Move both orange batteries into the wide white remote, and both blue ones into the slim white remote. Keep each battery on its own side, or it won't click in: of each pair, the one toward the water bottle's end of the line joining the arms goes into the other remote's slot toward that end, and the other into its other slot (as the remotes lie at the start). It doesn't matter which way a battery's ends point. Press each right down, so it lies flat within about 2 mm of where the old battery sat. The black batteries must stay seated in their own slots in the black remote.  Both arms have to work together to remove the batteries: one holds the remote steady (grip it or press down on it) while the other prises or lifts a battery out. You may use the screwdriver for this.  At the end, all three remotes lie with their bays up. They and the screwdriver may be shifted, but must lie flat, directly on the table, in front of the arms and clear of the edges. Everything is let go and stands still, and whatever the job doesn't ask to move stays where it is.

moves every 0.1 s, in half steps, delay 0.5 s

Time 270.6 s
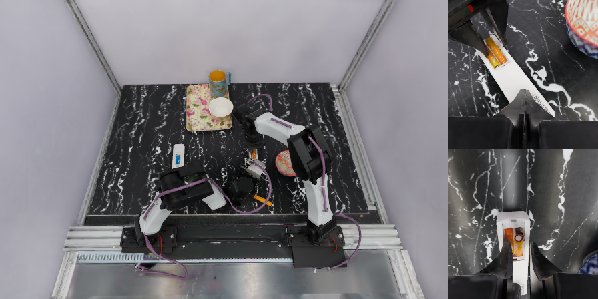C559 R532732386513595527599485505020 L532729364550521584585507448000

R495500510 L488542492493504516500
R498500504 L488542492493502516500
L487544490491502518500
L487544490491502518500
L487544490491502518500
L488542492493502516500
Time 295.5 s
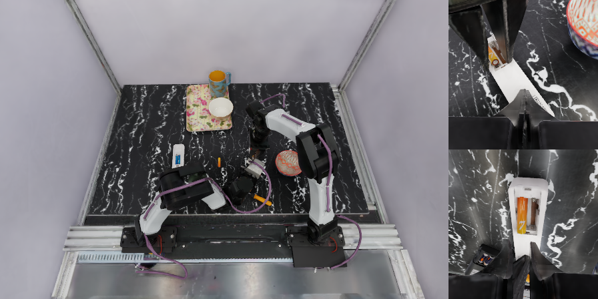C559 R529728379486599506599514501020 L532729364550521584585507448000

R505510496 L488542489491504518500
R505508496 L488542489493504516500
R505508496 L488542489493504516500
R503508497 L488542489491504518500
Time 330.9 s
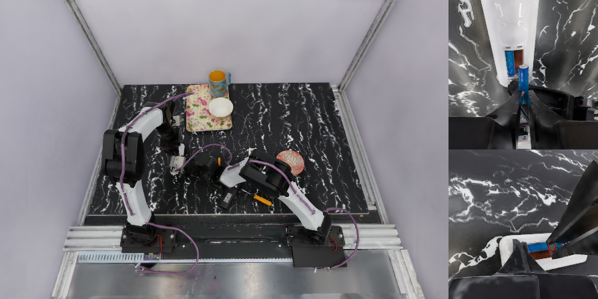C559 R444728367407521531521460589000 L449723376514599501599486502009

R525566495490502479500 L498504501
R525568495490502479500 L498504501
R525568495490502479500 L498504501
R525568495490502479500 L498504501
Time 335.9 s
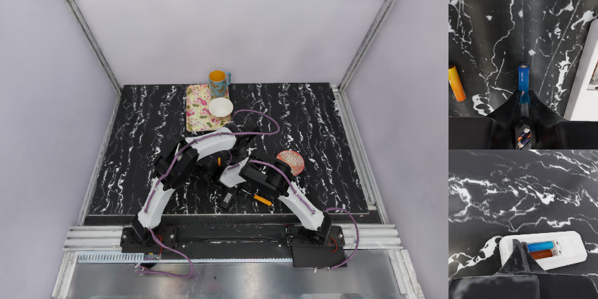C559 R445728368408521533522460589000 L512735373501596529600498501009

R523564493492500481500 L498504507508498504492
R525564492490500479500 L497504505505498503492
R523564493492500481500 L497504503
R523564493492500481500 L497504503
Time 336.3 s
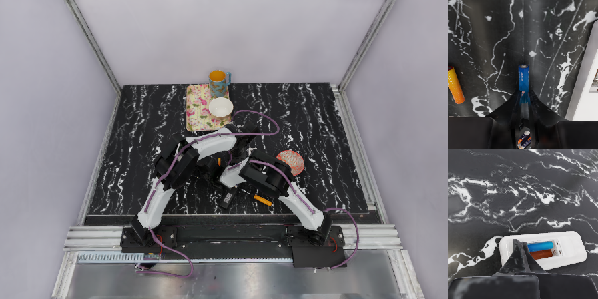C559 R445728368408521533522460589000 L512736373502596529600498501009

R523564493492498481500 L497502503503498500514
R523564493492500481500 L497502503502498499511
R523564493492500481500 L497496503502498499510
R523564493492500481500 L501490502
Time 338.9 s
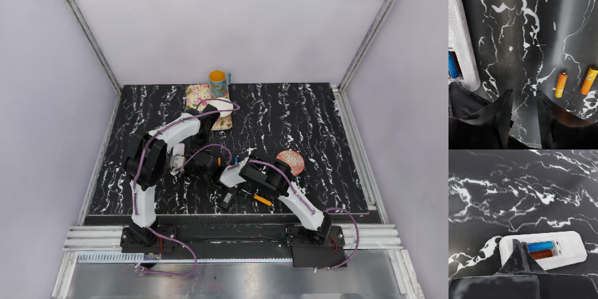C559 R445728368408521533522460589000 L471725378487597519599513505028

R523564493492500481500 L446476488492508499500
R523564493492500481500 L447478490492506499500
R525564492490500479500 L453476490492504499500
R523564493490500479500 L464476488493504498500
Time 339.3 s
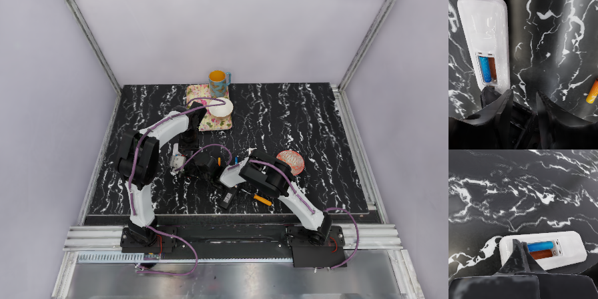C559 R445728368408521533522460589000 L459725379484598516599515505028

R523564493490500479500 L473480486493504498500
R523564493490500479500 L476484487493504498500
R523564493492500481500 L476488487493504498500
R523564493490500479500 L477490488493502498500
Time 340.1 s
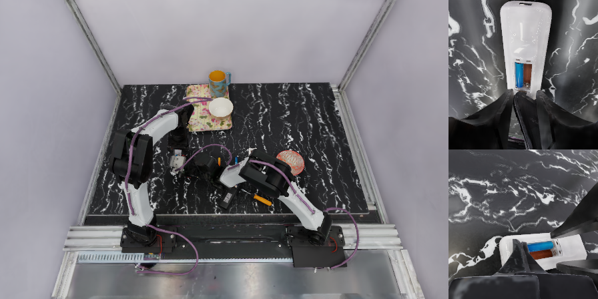C559 R445728368408521533522460589000 L449725379482598512598517503028

R523564493490500479500 L492490491495502497500
R523564493490500479500 L492490491495502497500
R523564493490500479500 L492490491495502497500
R523564493492500481500 L492490491
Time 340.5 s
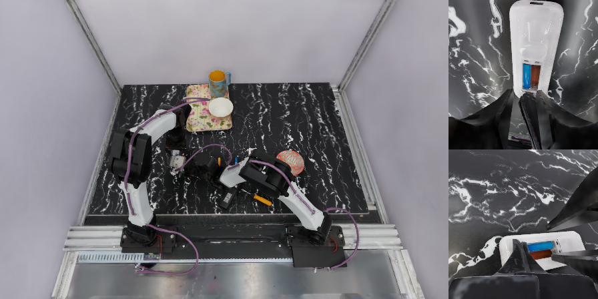C559 R445728368408521533522460589000 L447726379482598511598518502028

R523564493490500479500 L496490493
R523564493490500479500 L502490496
R523564493490500479500 L504490499
R523564493490500479500 L504490502
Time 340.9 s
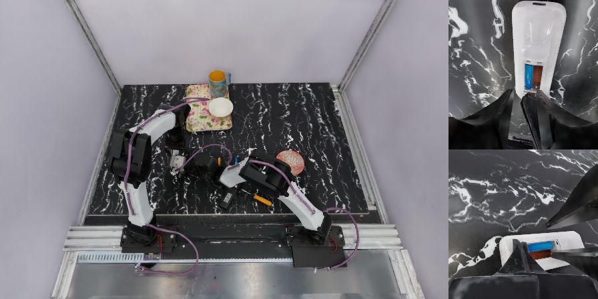C559 R445728368408521533522460589000 L446726379482598511598518502028

R525564492490500479500 L502492506
R525564492490500479500 L504492507
R523564493492500481500 L502492509
R523564493490500479500 L504494507
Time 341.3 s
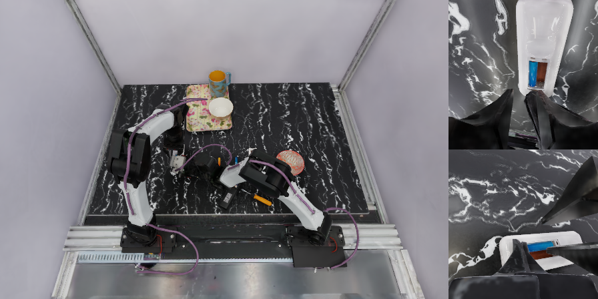C559 R445728368408521533522460589000 L445725378483598508599517501028

R523564493490500479500 L502496506
R523564493490500479500 L502498506
R523564493490500479500 L501498504
R523564493492500481500
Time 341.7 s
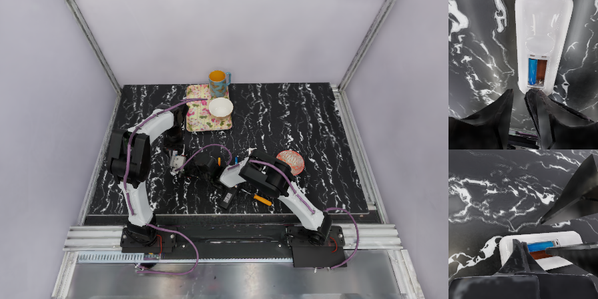C559 R445728368408521533522460589000 L445725377483598508599517501028

R523564493490500479500
R523564493490500479500
R523564493490500479500
R523564493492500481500 L498512501
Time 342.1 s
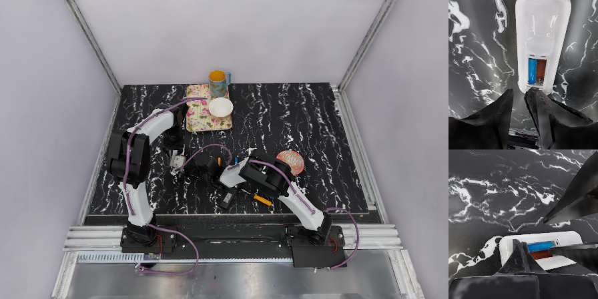C559 R445728368408521533522460589000 L445724378484598509599517501028

R523564493492500481500 L498524504
R523564493492500481500 L497532503
R523564493490500479500 L498538501
R523564493490500479500 L497540500
R525564492490500479500 L496546495
R523564493490500482500 L496548493494500502500
R523564493490500479500 L495546491494500502500
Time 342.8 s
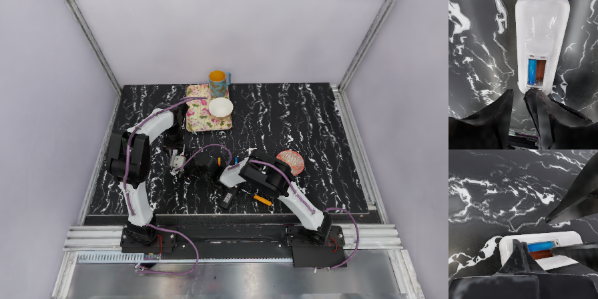C559 R445728368408521533522460589000 L445724378484598509599516501028

R523564493490500479500 L495548488493500504500
R523564493490500479500 L495550488493500504500
R525564492490500479500 L494550490493500504500
R523564493490500479500 L494550490493500504500
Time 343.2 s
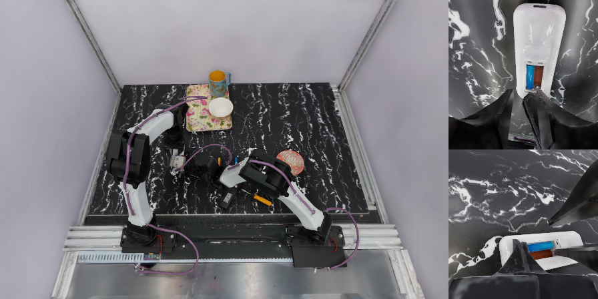C559 R445728368408521533522460589000 L446725380484598512599516501028

R523564493490500479500 L494544490493498504500
R523564493490500479500 L495540488493500504500
R523564493490500479500 L495538488493500504500
R523564493492500481500 L494536487493500504500
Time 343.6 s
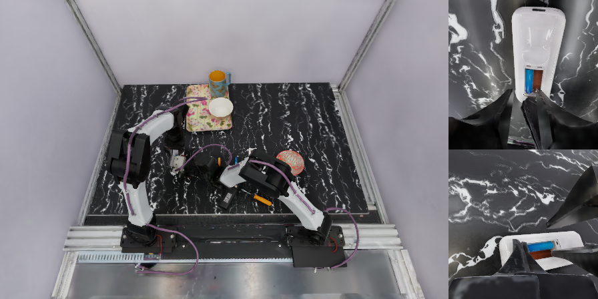C559 R445728368408521533522460589000 L446727380484598512599515501028

R525564492490500479500 L494536487491500502500
R523564493490500479500 L494532487491500502500
R525564492490500479500 L496520493
R523564493492500481500 L497506500
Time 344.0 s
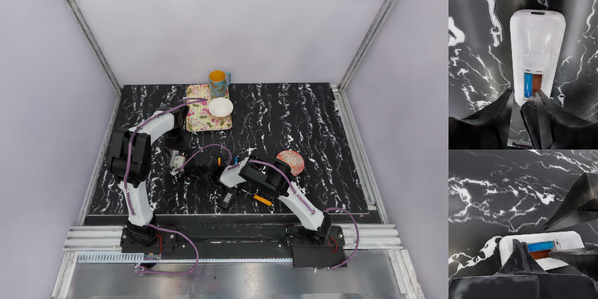C559 R445728368408521533522460589000 L446728380485598513599515501028

R523564493490500479500
R523564493490500479500 L500498503
R523564493490500479500 L500498503
R523564493490500479500 L500498503
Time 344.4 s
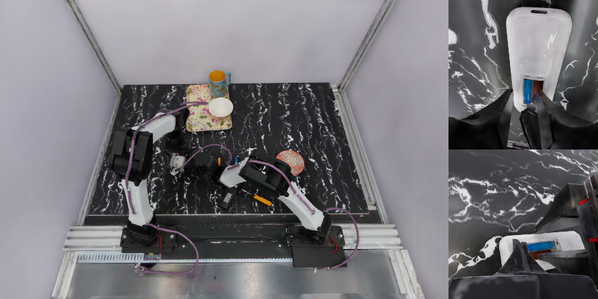C559 R445728368408521533522460589000 L445732378483598509599517501028

R525564492490500479500
R523564493490500479500
R523564493490500479500
R523564493490500479500
R523564493492500481500
R523564493492500481500 L500498500500500500472
R523564493490500479500 L499498498500500500472
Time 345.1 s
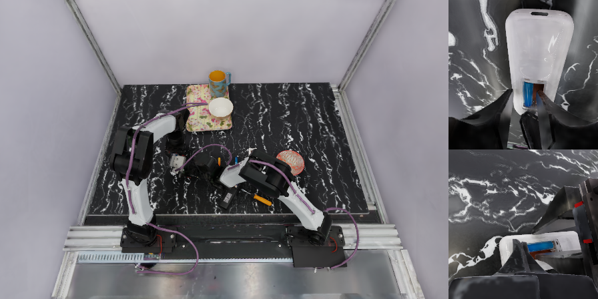C559 R445728368408521533522460589000 L445733378483598509599517501028

R525564492490500479500 L500498500500500500481
R523564493490500479500 L500498500500498500481
R523564493490500479500 L500498500500498500481
R523564493490500479500 L502494499500500494490
R523564493490500479500 L504490499501500489490
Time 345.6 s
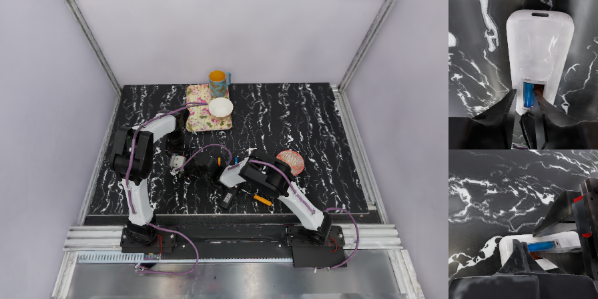C559 R445728368408521533522460589000 L445733379483598509599517501020

R525564492490500479500 L506484500499500483490
R525564492490500479500 L507478499500500479490
R525564492490500479500 L510470499500500479490
R525564492490500479500 L510462499502500480490
R525564492490500479500 L509450498501502483485
R525564492490500479500 L503448497500502484492
R525562492490500482500 L507450499501502489492
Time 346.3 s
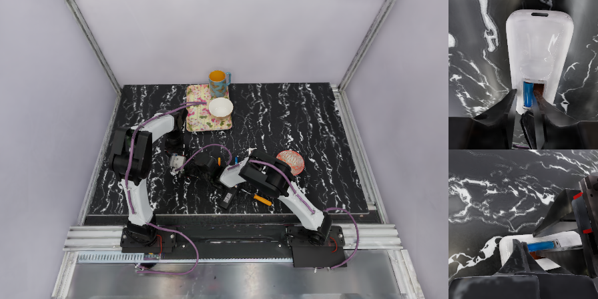C559 R445728368408521532522460589000 L445733379487599508599513501019

R525562492490500482500 L508454504504504492492
R525562492490500482500 L510464505505504493492
R525562492492500481500 L508474504503504495492
R523562493492500481500 L508476504
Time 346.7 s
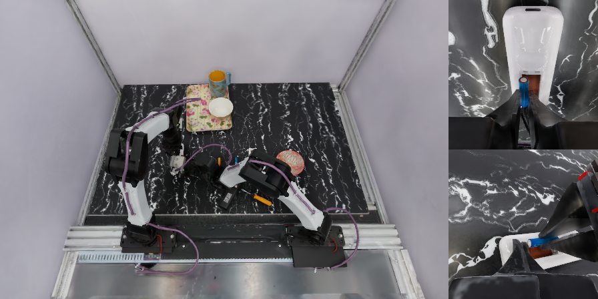C559 R444728368408521532522460589000 L445730379495600508600505502009

R523562493492500481500 L507476505
R525562492492500481500 L505478506
R523562493490500482500 L504482505
R523562493490500482500 L503492503
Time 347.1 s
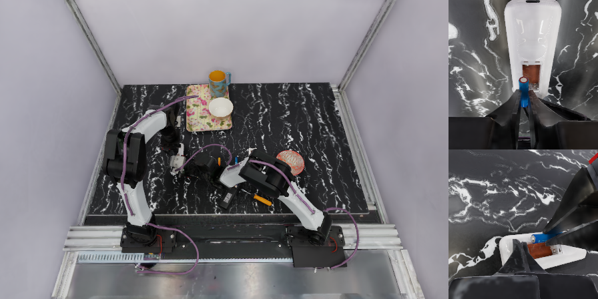C559 R444728368408521532522460589000 L445727378498600508600502502009

R525562492490500482500
R525562492490500482500 L502504499
R525562492490500482500 L500504500
R525562492492500481500 L500504500
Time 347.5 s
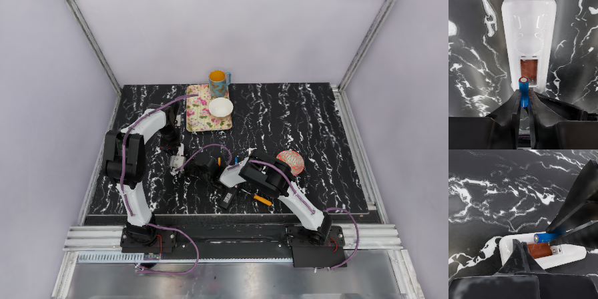C559 R444728368408521532522460589000 L446724378500600509600500501009

R523562493490500482500 L500504500
R523562493490500482500
R525562492490500482500 L500504500
R525562492492500481500
R525562492492500481500 L500504500
R523562493490500482500
R525562492490500482500
R525562492490500482500
R523562493492500481500
R525562492492500481500
R523562493490500482500
R525562492490500482500
R516532494495500488500
R510504497498500494500
R504484499500500500500
R526466491493506498500
R548448486488512495500
R568432479481518493500
R557432483483518496500
R555418490486522502526 L520498502
R554398496488524508526 L538496502504500502492
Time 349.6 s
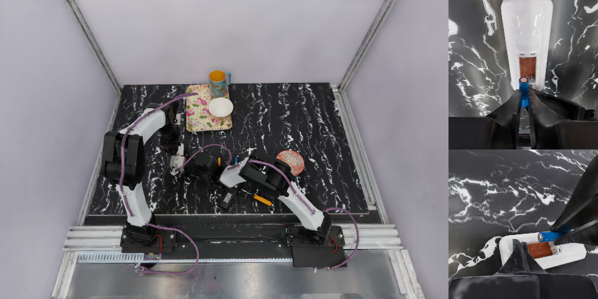C559 R445728368408521532522460589000 L446723378500600509600500501009

R561372498489528512522 L555492503506498500492
R532356507500522521500 L548490504506498500492
R506362516508516528500 L532492507506496500492
R519388523505518525500 L531494508506494500492
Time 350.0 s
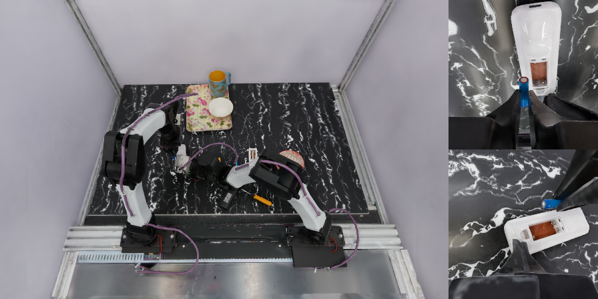C559 R455730364413535535523467592002 L446723378500600509600500501009

R548408522497522518500 L545496507506496500492
R570400524493528516500 L562496508507496502492
R574384532494530521500 L572494510508498501492
R575384542495534522500 L569494510508496501492
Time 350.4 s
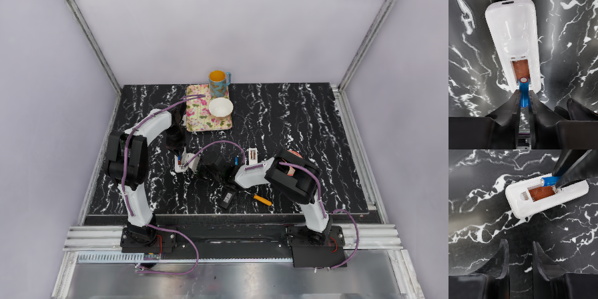C559 R465726361420546539530474592025 L452723378501600510600499499009

R577404542494534518500 L564494511508494501492
R551420533499524517500 L543496511507494502492
R553426531499524517500 L546496511507494502492
R557426530499524517500 L549496508507494502492
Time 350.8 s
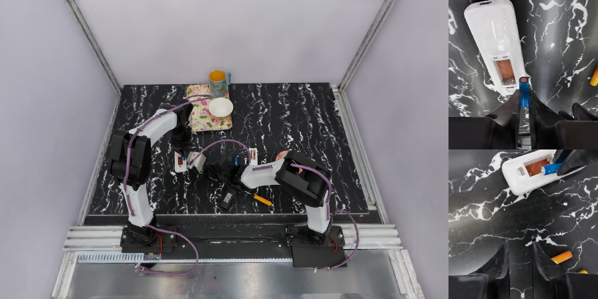C559 R474726359426553541536480591025 L459723378501599510600499499009

R574422535496528517500 L560494509507494502492
R550416534503524519500 L548494504506496500492
R548418535503524519500 L547496502504494502492
R551428530500522516500 L544496502504494502492
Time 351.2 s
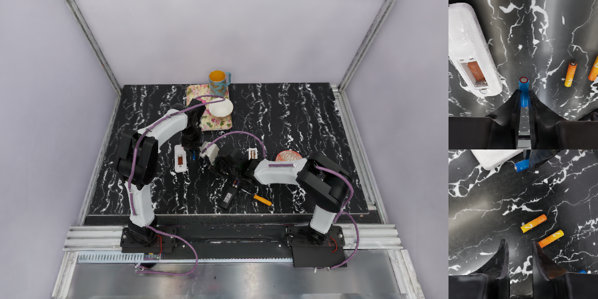C559 R487722363434559546548486587025 L468723378501599512600499499009

R568434531498526513500 L556496505505494503492
R550432531502520514500 L544496499
R553432531502520514500 L544494497
R553436526500520513500 L544494497501494504492
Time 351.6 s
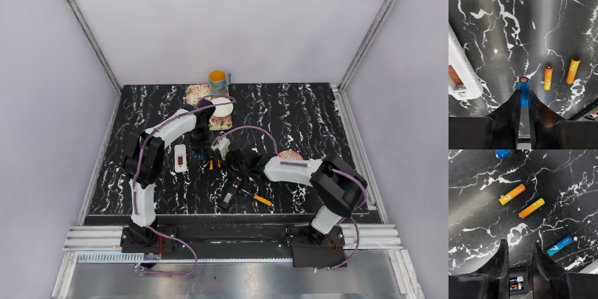C559 R499721365442565549558491581025 L476723379502599515600498499009

R566436528498522513500 L552494500504494505492
R544434531503518516500 L541496496
R547434531503518516500 L539502490501496504492
R547436531503518513500 L540504495502496506492
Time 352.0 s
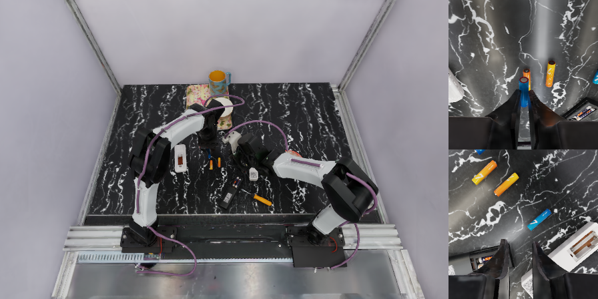C559 R511720367451571550567495574025 L484723380503599517600498499009

R558434535500520513500 L550506500504496505492
R539428540509516516500 L540504498504496505492
R539424543510518515500 L529514494501496504492
R540424545510516512500 L517522496502494506492
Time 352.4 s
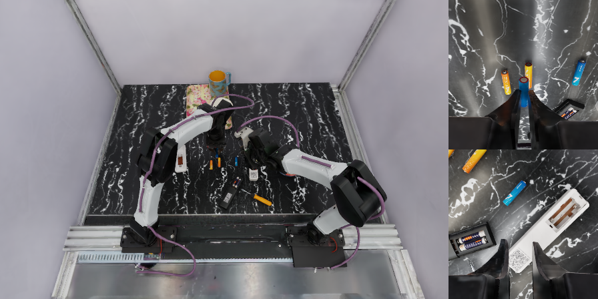C559 R523720367460578548575498566025 L492723380503598518600497499009

R554422549508520512500 L518530500504496505492
R540424550513516512500 L518524500504496505492
R537430547513514510500 L518518503506498500492
R529436541515508508500 L512514505506498500492
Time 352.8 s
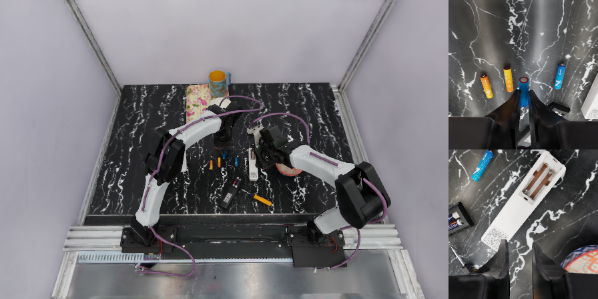C559 R536722367468585543582502557025 L499725380503598519600497499009

R529436544515508508500 L509512508507498499492
R531438549518508509500 L507514505506498500492
R524442547518506509500 L504516502
R514446548519504507500 L500520497
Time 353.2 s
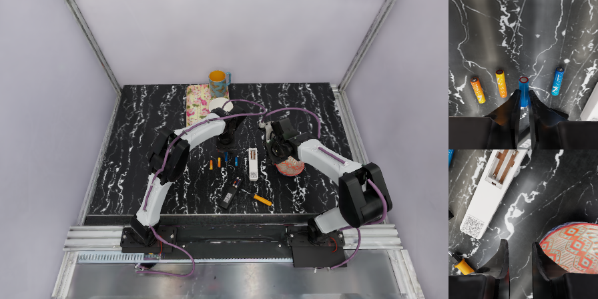C559 R546720369475589539588505546025 L501729379501598517600499500009

R508450546521502509500 L499520496
R500452547523500509500 L498524494502498506492
R495452546523498509500 L498528494502498506492
R489452549526496509500 L498528494502498506492
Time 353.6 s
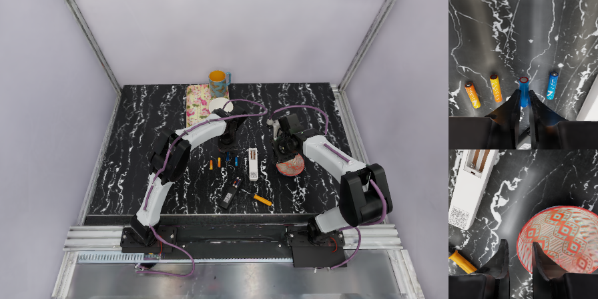C559 R553718369479591535591506540025 L502729381502598520600497500009

R486450549526496509500 L498528494
R486450551527496511500 L498526494
R486450551527496511500 L498522494
R488454547526496509500 L498518494
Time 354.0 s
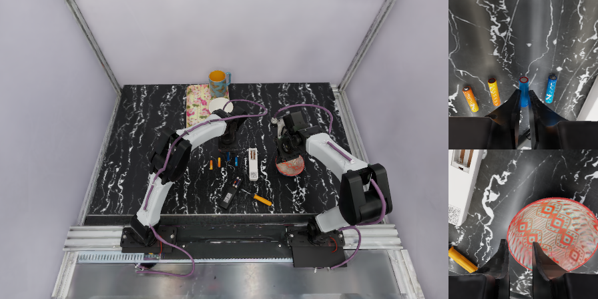C559 R556718368481592533593506537025 L503731381503598520600497500009

R490464540524498506500 L498514494
R490472529518498506500 L498512494
R494480521514500504500 L496512493
R498488513508500504500 L496512493
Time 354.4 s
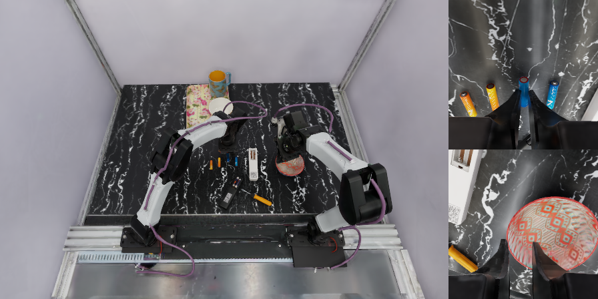C559 R556717369480592533592506538025 L503733381502598520600498500009

R500496506 L496510493
L497506497
R502504496
R500504494
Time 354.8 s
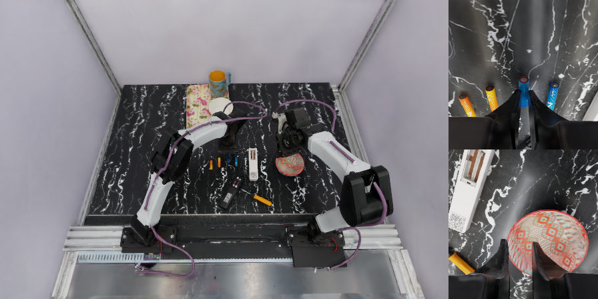C559 R555713373477589540592506540025 L503734381502598521600498500009

R500504494
R502504496
R502504496
R502504496
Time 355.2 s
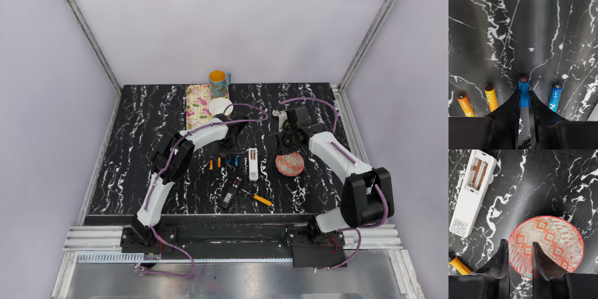C559 R554712375476587544592506540025 L503735380500598521600499501009

R502504496
R502504496
R502504496
R502504496
R502504496
R502504496
R500504497
R499504496
R499504496
R499504496
R502504496
R502504496 L498500501500500500514
R502504496 L498500501500500500511
R500504497 L500492500500500500510
R500504497 L500484497
R500504497 L502462496
R500504497 L502442496
L488414489496500498506
L476390484497500497506
